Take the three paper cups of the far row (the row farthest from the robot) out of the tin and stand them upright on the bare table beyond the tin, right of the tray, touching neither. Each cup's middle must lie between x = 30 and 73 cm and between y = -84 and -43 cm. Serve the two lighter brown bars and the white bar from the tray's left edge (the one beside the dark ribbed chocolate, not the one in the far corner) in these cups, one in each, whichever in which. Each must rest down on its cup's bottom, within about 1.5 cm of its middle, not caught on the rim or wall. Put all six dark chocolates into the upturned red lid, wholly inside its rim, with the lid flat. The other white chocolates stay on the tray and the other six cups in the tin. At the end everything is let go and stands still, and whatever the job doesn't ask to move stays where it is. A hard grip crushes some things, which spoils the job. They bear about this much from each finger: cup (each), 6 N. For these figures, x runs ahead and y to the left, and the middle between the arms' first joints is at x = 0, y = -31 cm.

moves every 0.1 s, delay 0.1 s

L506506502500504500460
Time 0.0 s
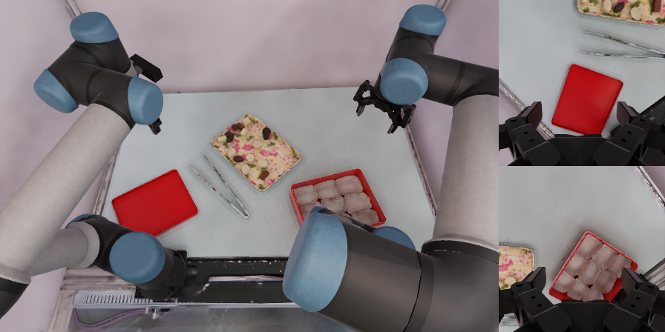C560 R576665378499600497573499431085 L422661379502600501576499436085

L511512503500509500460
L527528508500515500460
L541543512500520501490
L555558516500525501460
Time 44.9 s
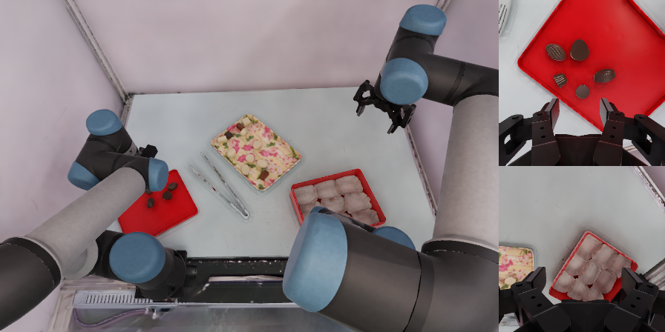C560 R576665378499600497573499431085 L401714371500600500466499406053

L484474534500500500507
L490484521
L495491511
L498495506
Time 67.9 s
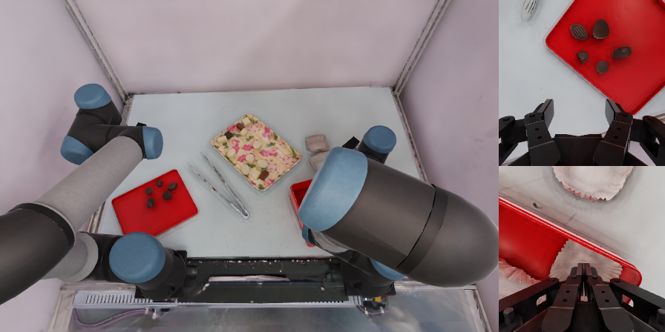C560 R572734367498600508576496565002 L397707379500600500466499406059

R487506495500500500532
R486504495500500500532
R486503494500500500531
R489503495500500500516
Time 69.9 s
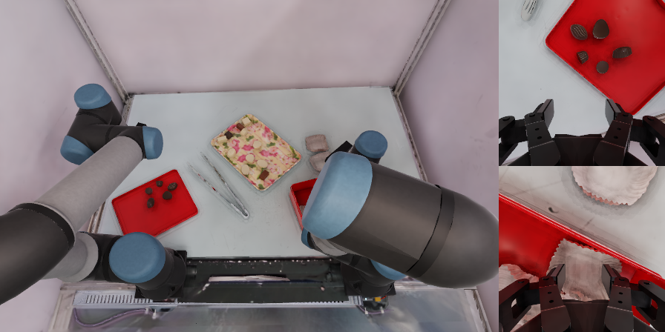C560 R568734364498600508576496565043 L397707379500600500466499406059

R502457498
R501448499
R501449500
R501453500
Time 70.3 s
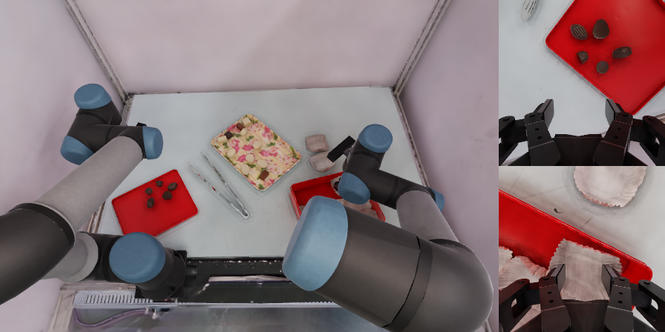C560 R568724364498600508576496565043 L397707379500600500466499406059

R501465500
R500477501
R500486501
R500492502
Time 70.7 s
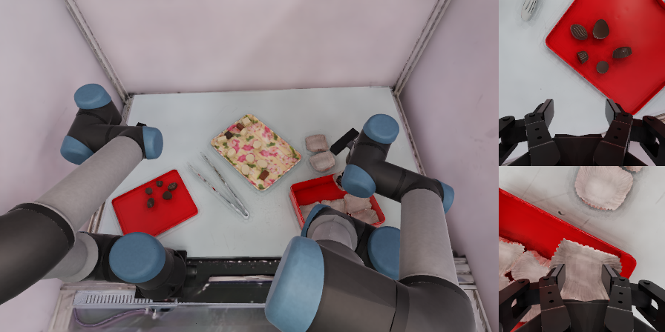C560 R568716363498600508576496565043 L397707379500600500466499406059

R501495502
R501497502
R501498502
R500499501
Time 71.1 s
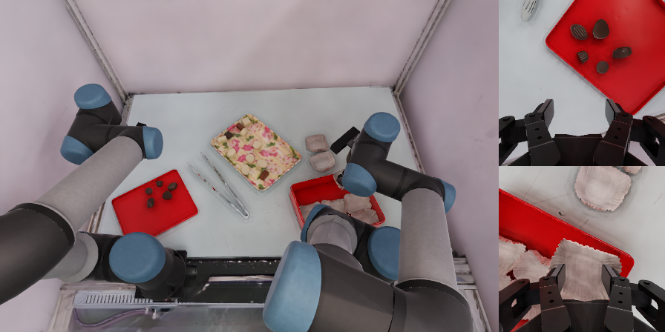C560 R568715364498600509576496565043 L397707379500600500466499406059

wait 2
R503500507
R505500514
R512500534
R518501552
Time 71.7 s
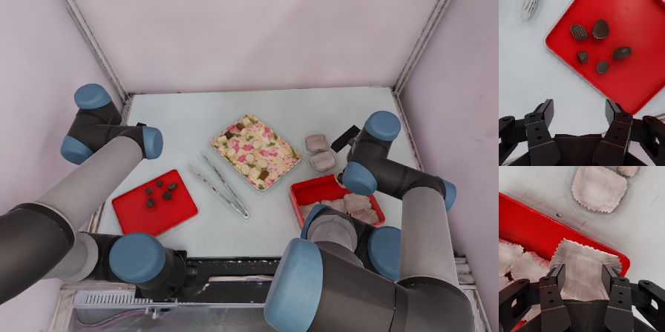C560 R569715367498600509576496565043 L397707379500600500466499406059

R524501570
R528502583
R527506579
R524510572
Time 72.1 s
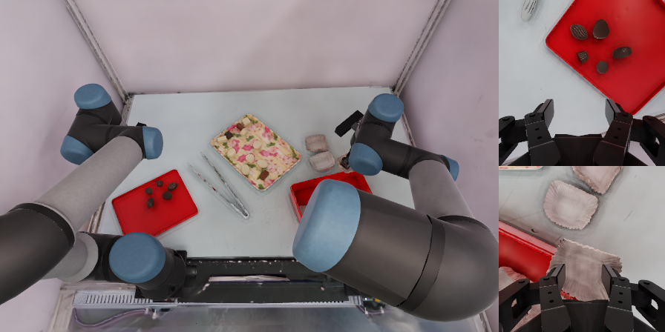C560 R575715383498600509576496565043 L397707379500600500466499406059

R517527552
R511542534
R506552519
R503558509
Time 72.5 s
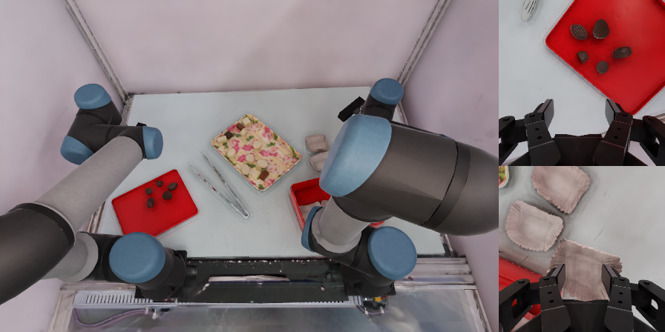C560 R579722396498600509576496565043 L397707379500600500466499406059

R501550503
R500540500
R499527498
R498517497
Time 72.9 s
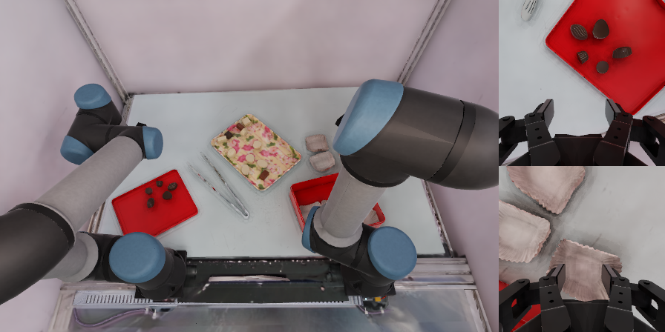C560 R579732397498600510576495565043 L397707379500600500466499406059

R498511497
R498507496
R498506496498500500492
R498505496498500500492
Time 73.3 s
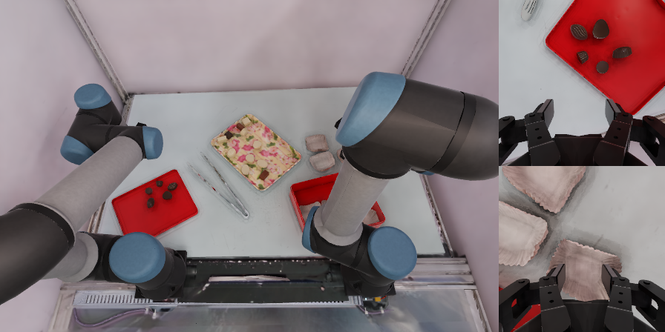C560 R579733397498600510576495565043 L397707379500600500466499406059

R499504497499500500492
R499503498
R499501498
R500500499
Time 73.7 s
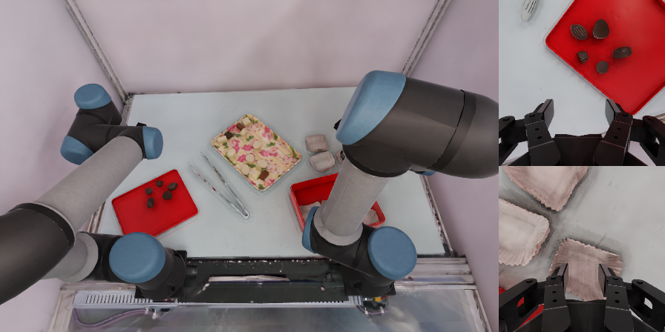C560 R579735396498600508576496565035 L397707379500600500466499406059

hold
R500500500
hold
hold
hold
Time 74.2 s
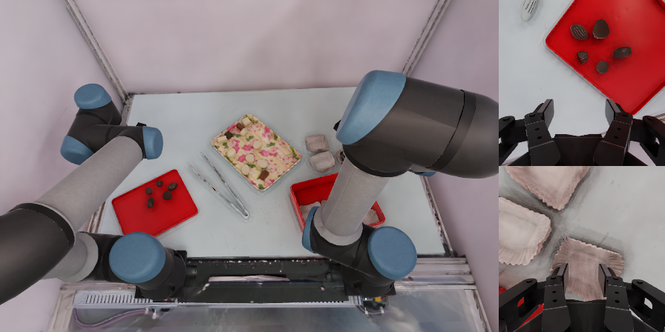C560 R579735396498600509576496565035 L397707379500600500466499406059

R500489500
R500479500
R494465499499503500500
R488454498499506500500
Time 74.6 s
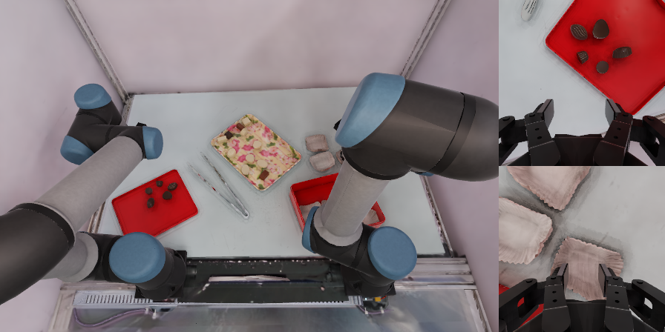C560 R578732395498600508576496565035 L397707379500600500466499406059

R465460494499519501500
R443470490498531501500
R419481485497546501500
R403489482497557501500
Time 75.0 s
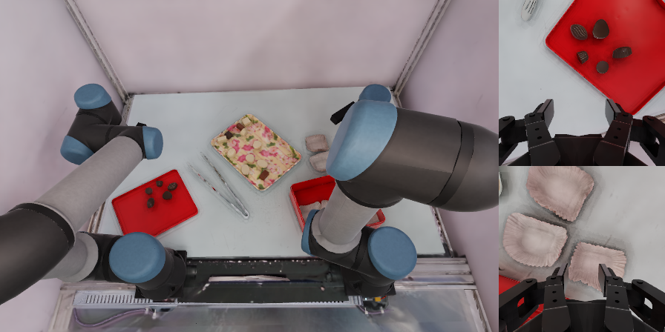C560 R566723393499600507589498546035 L397707379500600500466499406059

R392494479496565501500
R386496478496570502500
R406497481497558501500
R399498480496562501500
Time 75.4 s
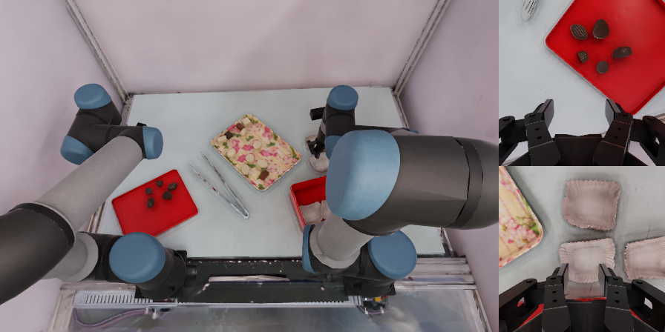C560 R547722390500600505600500508035 L397707379500600500466499406059

R391499478496565502500
R387499477496562502500
R382499476496560501500
R396499479497546501500
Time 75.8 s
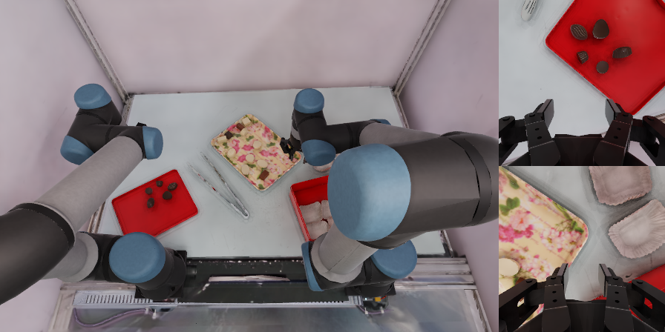C560 R522722384500600502591501458035 L397707379500600500466499406059

R410500481498533501500
R436500486498521500500
R460500491499511500500
R478500495499506500500
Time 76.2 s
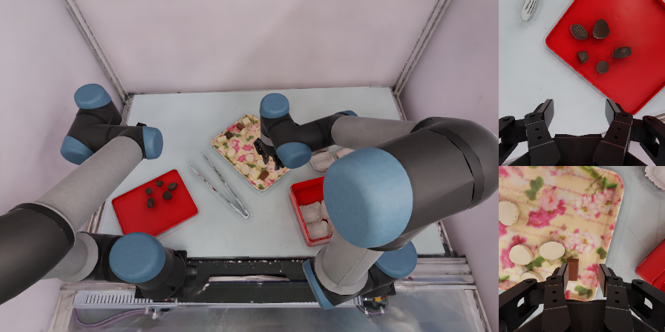C560 R506722381500600500580500439035 L397707379500600500466499406059

R489500498
R494500499
R497500500
R498500500
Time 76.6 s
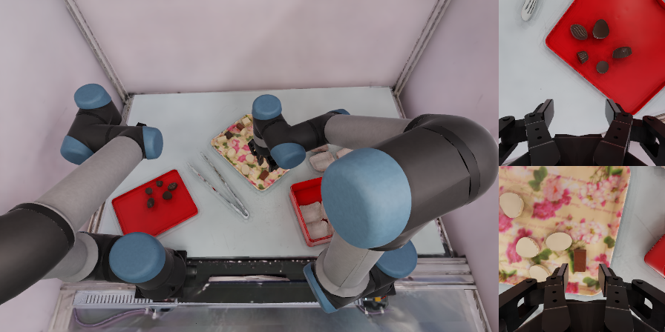C560 R503722380500600500578500437035 L397707379500600500466499406059

hold
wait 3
R498504500
R495507499500499500500
R495514499
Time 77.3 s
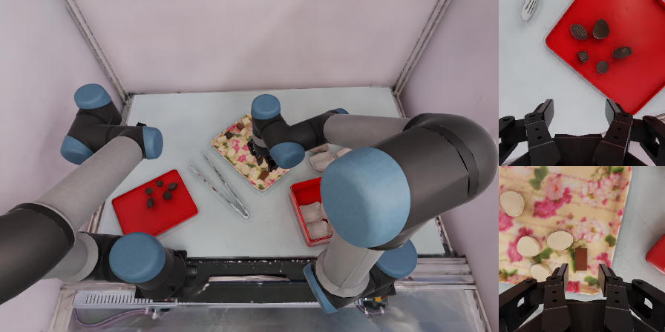C560 R503722380500600499578500437035 L397707379500600500466499406059

R496520499
R497529499
R499536499
R500535498
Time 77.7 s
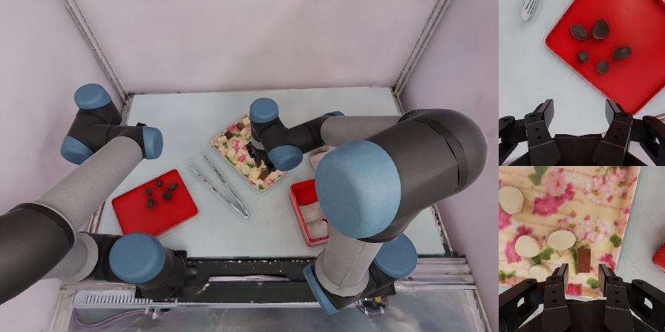C560 R501728380500600500578500438035 L397707379500600500466499406059

R500531498
R501522498
R501514498
R501508498
